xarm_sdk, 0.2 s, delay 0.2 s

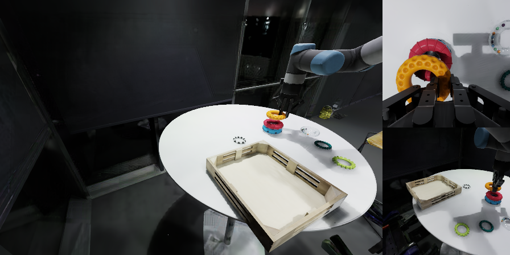R 661 -170 112, 0 0 -100, -82 -58 0, 15. Camera 292 558 430, 76 -43 -49, -50 -87 -2
arm.set_servo_cartesian([661.2, -170.0, 112.0, 179.9, -0.3, -54.8])
arm.set_gripper_position(145)

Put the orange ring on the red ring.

arm.set_servo_cartesian([661.1, -170.5, 108.1, 179.8, -0.1, -54.8])
arm.set_gripper_position(0)
